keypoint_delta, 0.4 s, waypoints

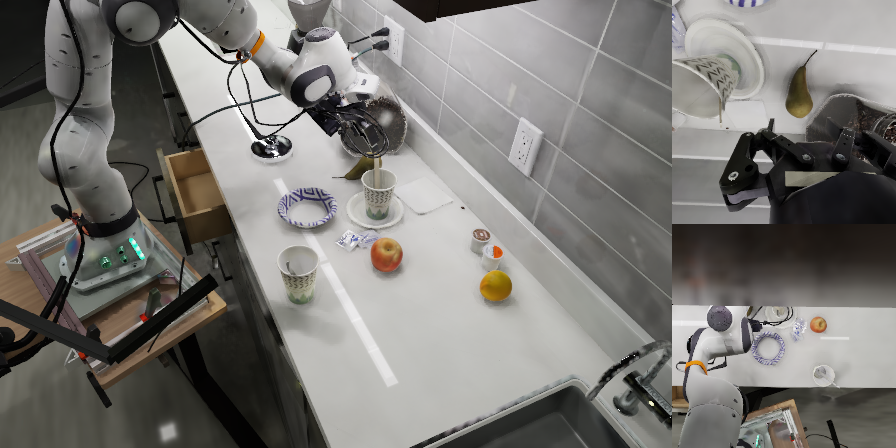R 84 764 1134, 35 93 14, -46 4 89, 88. Camera 876, 0 68 73, 100 0 0

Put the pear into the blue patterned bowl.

R518582506497505524485496506
